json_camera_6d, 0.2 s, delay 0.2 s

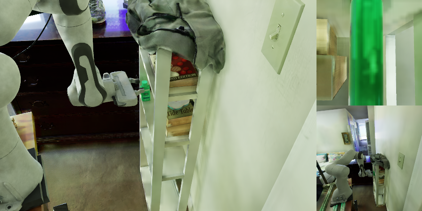R -81 -83 1173, 94 -18 30, -34 -64 69, 51. Camera 622, 0 -75 -66
{"arm": {"position": [-0.081, -0.083, 1.173], "rotation": [-0.070, 0.752, 0.656, -0.345, -0.635, 0.691], "gripper": 0.051}}

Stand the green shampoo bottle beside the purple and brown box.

{"arm": {"position": [-0.077, -0.063, 1.196], "rotation": [-0.054, 0.765, 0.642, -0.236, -0.634, 0.736], "gripper": 0.051}}
